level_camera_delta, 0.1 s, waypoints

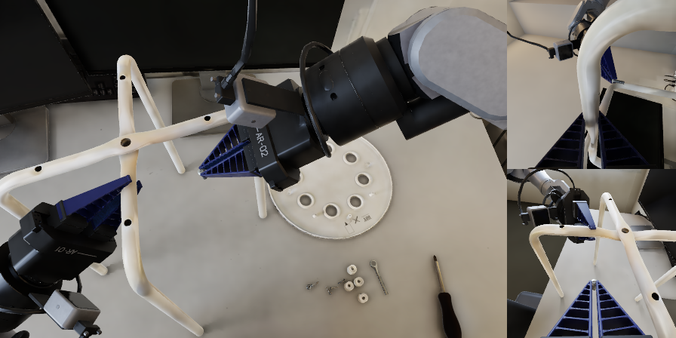R -58 404 207, -84 51 -18, -24 -5 97, 8. L -148 399 181, 80 -34 49, 36 93 7, 18. Camera 838, 0 89 46, 100 0 0

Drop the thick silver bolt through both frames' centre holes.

R455475500496503506492 L500500501500500500482
